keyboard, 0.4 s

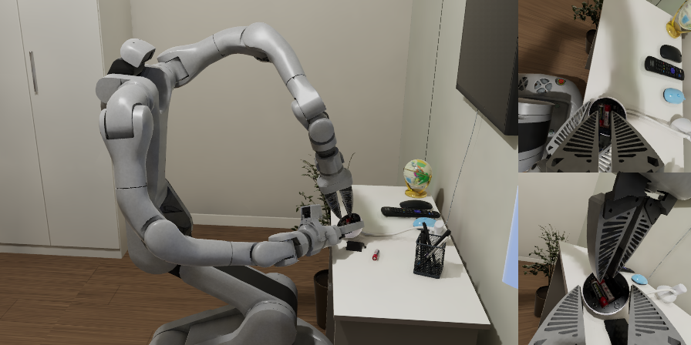R 275 776 1637, 63 17 76, 75 -39 -54, 90. L 264 737 1647, 29 93 24, 95 -31 5, 20. Base. Camera 817, 0 34 94, 100 0 0

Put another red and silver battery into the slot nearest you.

R> a2 r8 s3 l1 z30 L> a3 r38 w8 z71
